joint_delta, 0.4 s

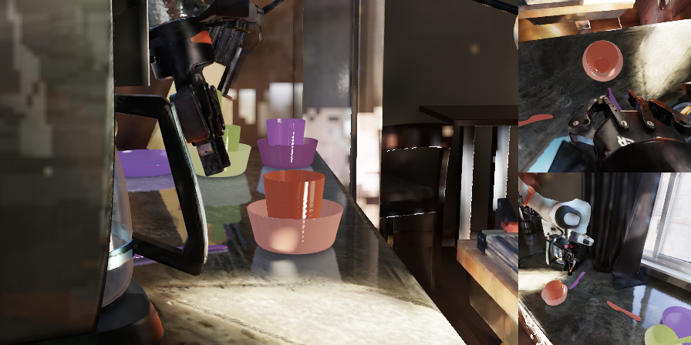R joints 41 15 -35 -113 15 109 6, 510 101 108, -31 9 -95, 15 99 5, 46. Camera 479 1007 271, -2 -98 -19, -100 2 0

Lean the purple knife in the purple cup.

R518488522448439674372499
